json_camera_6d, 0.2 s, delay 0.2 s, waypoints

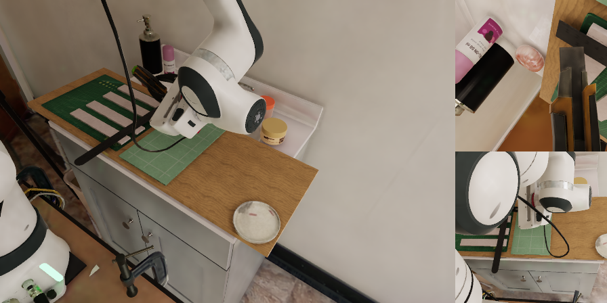R -186 -171 754, -69 -32 65, -50 86 -11, 31. Camera 533, 7 -71 -70
{"arm": {"position": [-0.186, -0.171, 0.754], "rotation": [0.521, 0.401, 0.753, -0.502, 0.858, -0.110], "gripper": 0.031}}

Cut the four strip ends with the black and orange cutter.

{"arm": {"position": [-0.187, -0.164, 0.762], "rotation": [0.529, 0.400, 0.749, -0.498, 0.860, -0.108], "gripper": 0.012}}
